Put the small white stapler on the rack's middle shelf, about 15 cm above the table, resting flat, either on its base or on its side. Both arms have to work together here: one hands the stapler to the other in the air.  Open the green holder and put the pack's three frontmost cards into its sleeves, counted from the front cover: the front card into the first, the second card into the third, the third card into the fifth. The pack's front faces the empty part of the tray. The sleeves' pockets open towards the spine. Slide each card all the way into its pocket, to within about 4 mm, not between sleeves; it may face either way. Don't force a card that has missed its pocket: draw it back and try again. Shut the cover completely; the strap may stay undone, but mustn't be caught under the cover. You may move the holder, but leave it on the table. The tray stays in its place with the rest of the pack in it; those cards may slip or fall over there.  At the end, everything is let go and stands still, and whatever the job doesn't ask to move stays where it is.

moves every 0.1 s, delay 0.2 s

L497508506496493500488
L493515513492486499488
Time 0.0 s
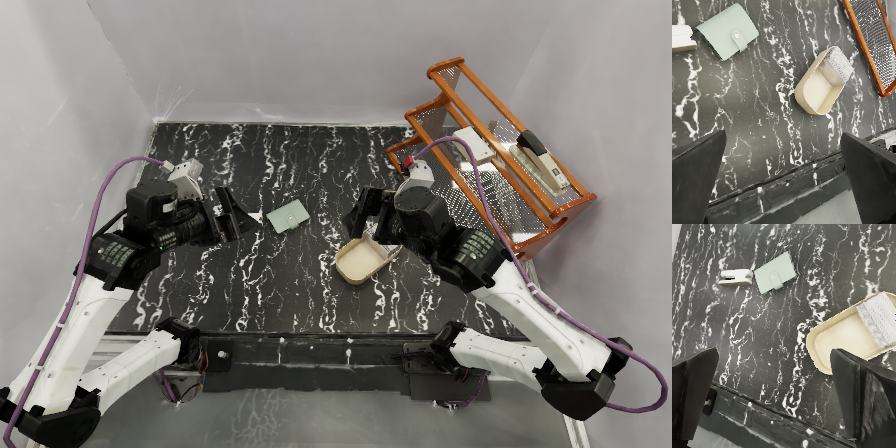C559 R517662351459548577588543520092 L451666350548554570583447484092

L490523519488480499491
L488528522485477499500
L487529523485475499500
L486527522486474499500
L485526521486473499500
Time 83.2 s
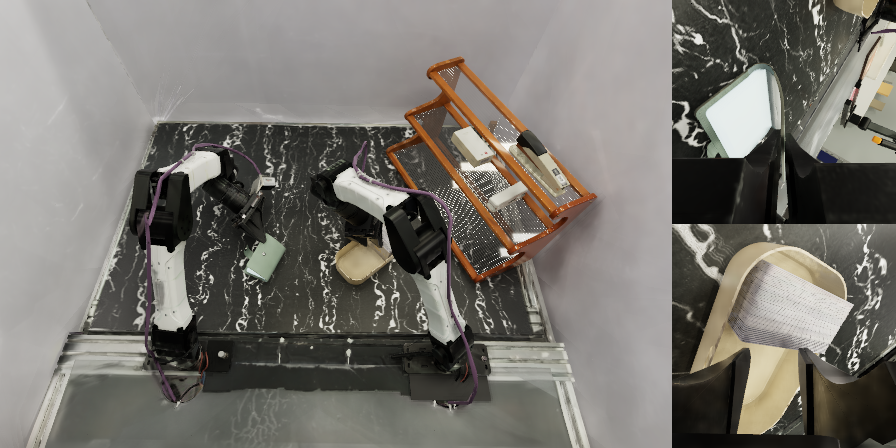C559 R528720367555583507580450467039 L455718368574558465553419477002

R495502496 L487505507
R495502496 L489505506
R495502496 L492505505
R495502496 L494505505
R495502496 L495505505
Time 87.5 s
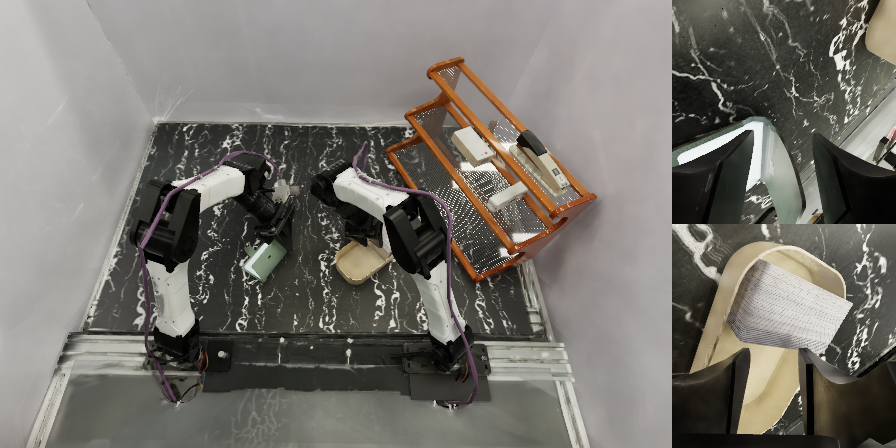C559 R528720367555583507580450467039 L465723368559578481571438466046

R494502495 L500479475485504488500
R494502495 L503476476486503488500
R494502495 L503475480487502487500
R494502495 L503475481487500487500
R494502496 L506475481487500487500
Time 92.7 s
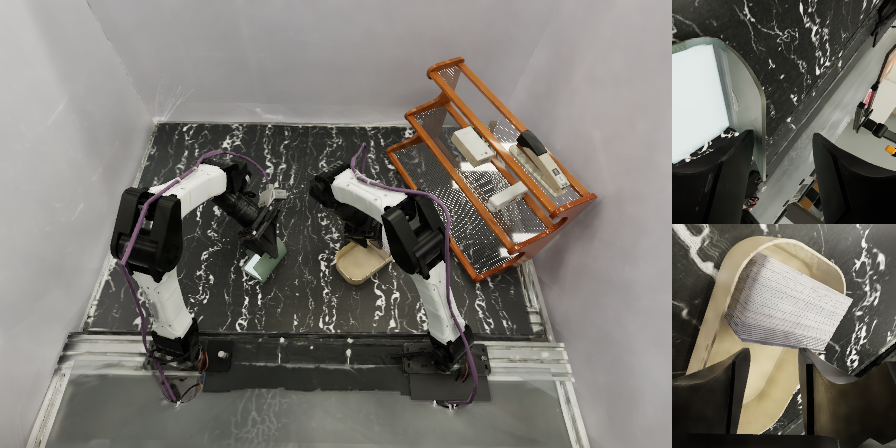C559 R528721365556582506579448467039 L463712353565569468562427471046

R493501499 L508502497
R493501499 L509502496
R494501499 L509502496
R495501500 L508502497
R495501500 L505502499
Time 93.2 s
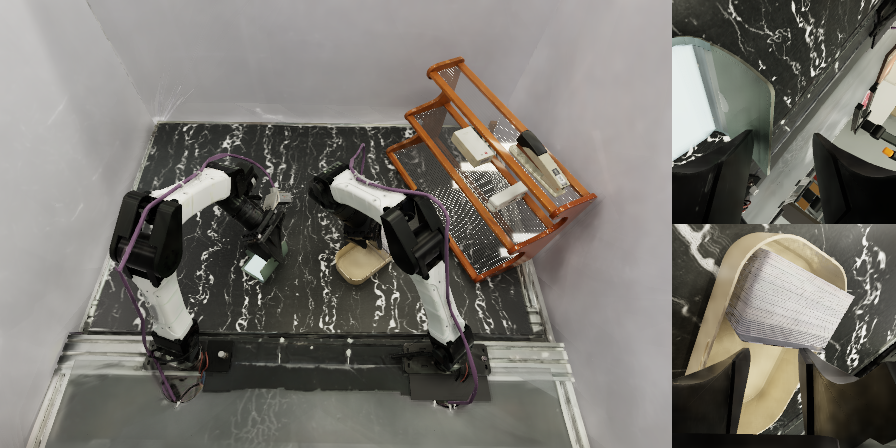C559 R528721365556582506579448467039 L466712351564570468564428472046

R495501500 L503502501
R495501500 L502502501
R495501500 L502502501
R495501500 L501502501
R495501500 L501502501
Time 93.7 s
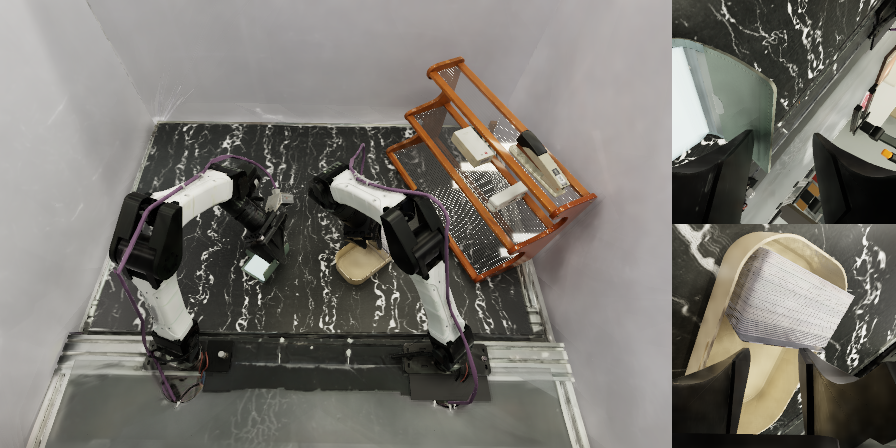C559 R528721365556582506579448467039 L467712350564570468564428472046

R495501500
R495501500
R495501500
R495501500
R495501500
R495501500
R495501500
R495500501 L506503496501500501500
R495498501 L512505493501500502500
R494497501501500502500 L517509489
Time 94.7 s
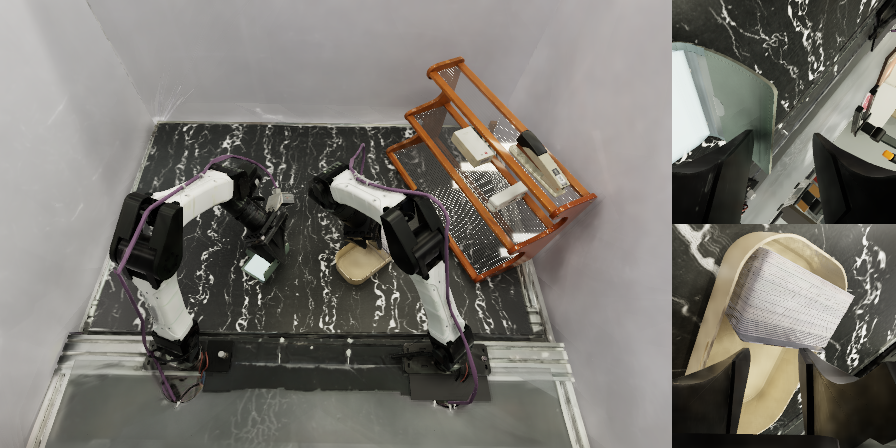C559 R528721365556582506579448467039 L468713350564570468564429471046

R494496501502500503500 L519510490
R494494501502500503500 L518510493
R494493502502500503500 L517511496503498500500
R494493502503500503500 L513506500503498499500
R494493501502500503500 L511506501503498499500
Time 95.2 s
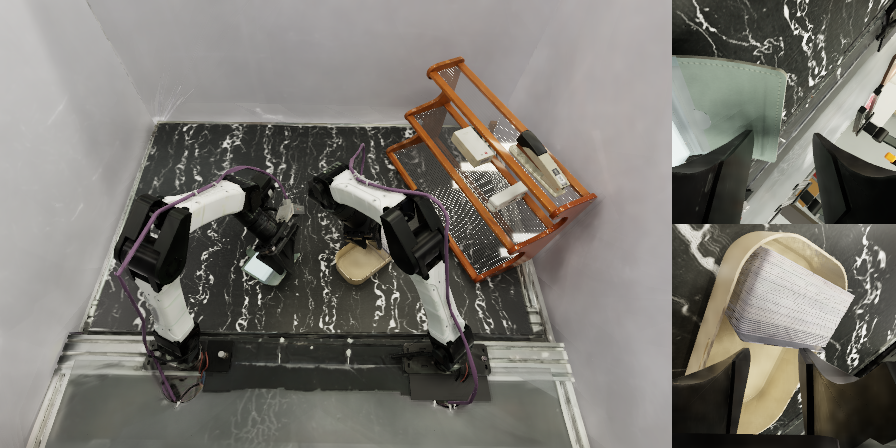C559 R528721365557582506579448467039 L473718345561572466566430471046

R494493501502500504500 L509506502503498499500
R494494501502500504500 L508507500502499499500
R494494502502500504500 L507507500
R494493502503500503500 L506507501
R495493502503500503500 L504508501
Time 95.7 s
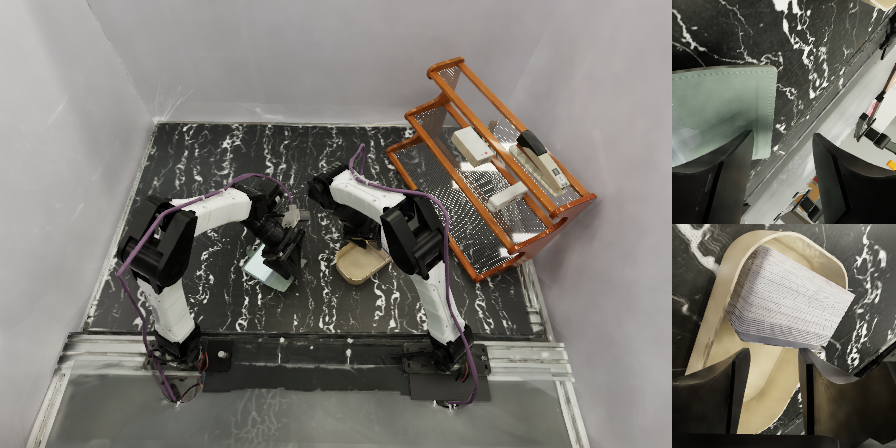C559 R528721365556582506579448467039 L477721344561572468566431471046

R495493502503500503500 L503510501
R496494503503500503500 L503511500
R498494505503500502500 L503511500
R499494505503499501500 L502509500
R500494506503499501500 L502507501
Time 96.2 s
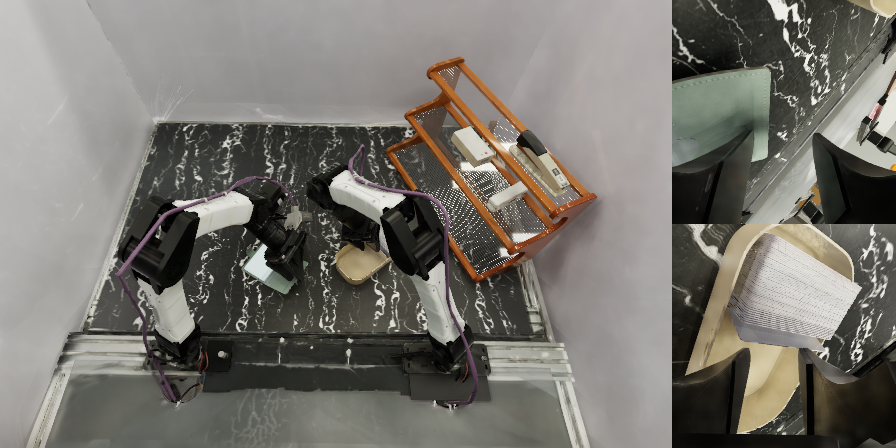C559 R526721364554584505580450467039 L478723343562572469565431470046

R500494505503499500500 L501506501
R501494504 L500506500
R503495502 L500506500
R504495500 L500505500
R505496499 L500503500
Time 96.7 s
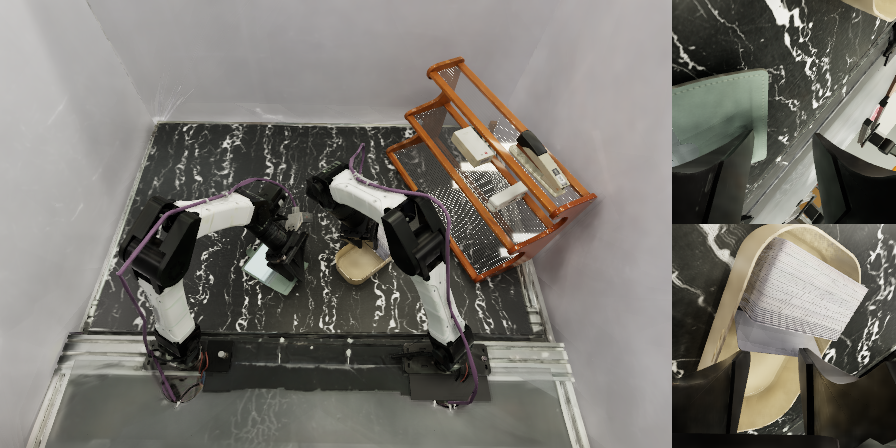C559 R525720365552585507581453465039 L478724344562572469565431470046

R505496499
R505497499
R505497498
R504498498
R503498498
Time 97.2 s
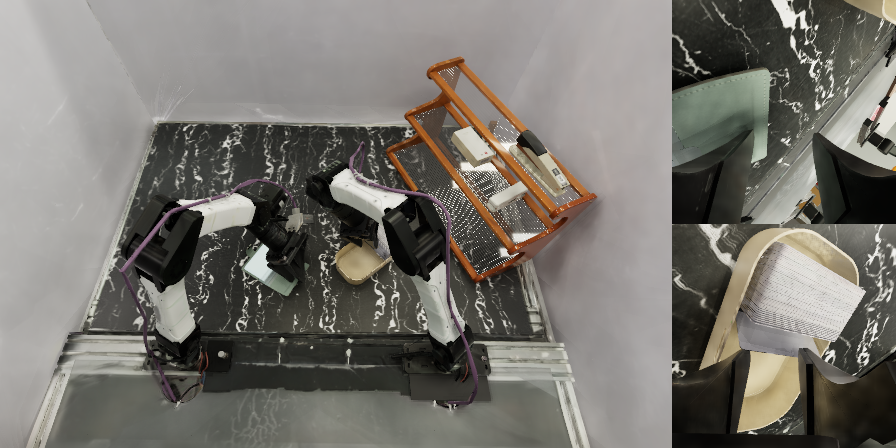C559 R525720366553584508581452465039 L478725344562572469566431470046

R502499498
hold
hold
hold
hold
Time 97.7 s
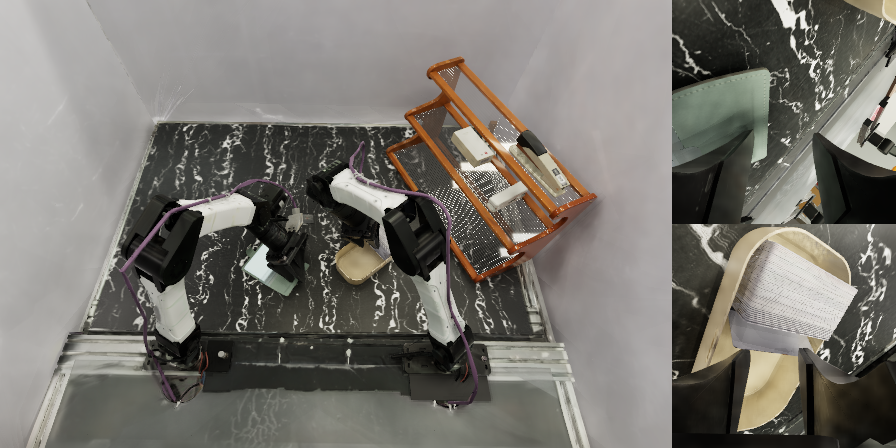C559 R526719365554584508580451466039 L478725344562572469566431470046

hold
R500501500498494500482 L498498501500500500476
R500502501497489499482 L497496502500500500476
R499502501496485498487 L496494503500500500483
R499504502495482498500 L494492504
R498506502495480498500 L494490507
R498507502495480498500 L493488511
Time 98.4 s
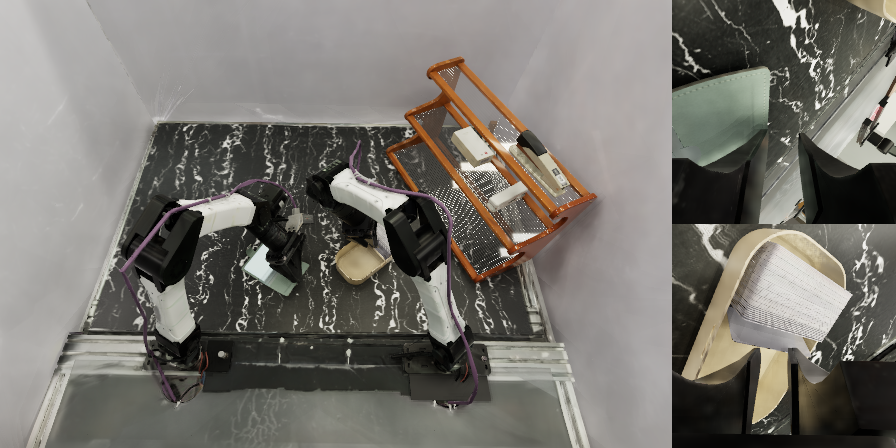C559 R526718365554583510583449476022 L478725343562572468566431471023

R498507502495479498500 L494486516
R497507502496479498500 L494486516
R497508501496479498500 L493488516
R497508501496479498500 L492489514
R497508502496480498500 L489490516
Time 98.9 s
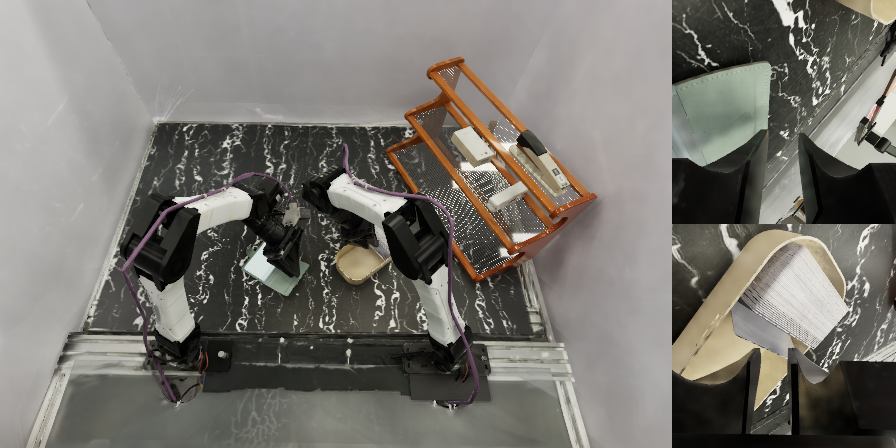C559 R527718365553583517584446502022 L476721347562572469566431471023

R497508502496481499500 L488491516500501499500
R497508503497485499500 L490492513
R497508502498487500500 L490493510
R496508503499488500500 L492493508
R496508502499489500500 L492493510501501498500
